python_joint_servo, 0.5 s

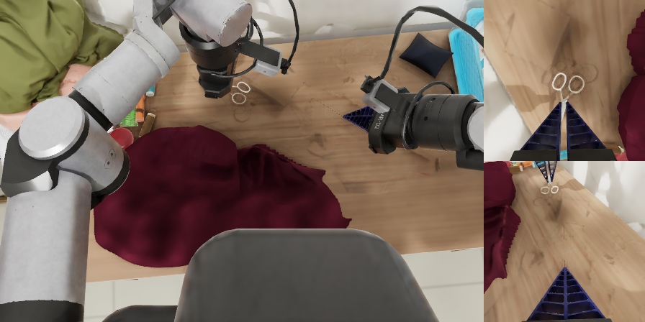R joints -43 -76 53 -101 66 -35 35, 415 -171 31, 31 69 -66, 91 -42 0, 0. L joints -85 25 -58 -48 76 87 149, 483 62 32, -2 -8 -100, -98 18 0, 9. Camera 119 1 862, 25 3 -97, 0 -100 -3
right.servo_j([-0.745, -1.332, 0.917, -1.762, 1.148, -0.607, 0.610])
right.gripper.move(0.000)
left.servo_j([-1.482, 0.429, -1.016, -0.836, 1.320, 1.516, 2.608])
left.gripper.move(0.009)

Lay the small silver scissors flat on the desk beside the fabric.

right.servo_j([-0.753, -1.326, 0.921, -1.758, 1.152, -0.611, 0.615])
left.servo_j([-1.516, 0.389, -0.983, -0.740, 1.357, 1.548, 2.502])
left.gripper.move(0.005)
